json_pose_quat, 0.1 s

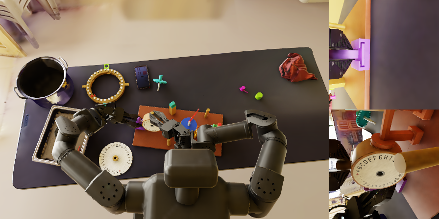R 425 137 160, 68 60 -43, -58 79 18, 18. L 420 216 45, -9 -81 -57, 99 -11 0, 16. Camera -47 52 1351, 39 2 -92, 1 -100 -2
{"right": {"position": [0.425, 0.137, 0.160], "rotation": [0.478, -0.215, 0.818, 0.238], "gripper": 0.018}, "left": {"position": [0.420, 0.216, 0.045], "rotation": [0.307, 0.661, 0.590, -0.346], "gripper": 0.016}}

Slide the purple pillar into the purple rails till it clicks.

{"right": {"rotation": [0.478, -0.216, 0.817, 0.238], "gripper": 0.000}, "left": {"position": [0.418, 0.205, 0.047], "rotation": [0.310, 0.663, 0.585, -0.351], "gripper": 0.000}}
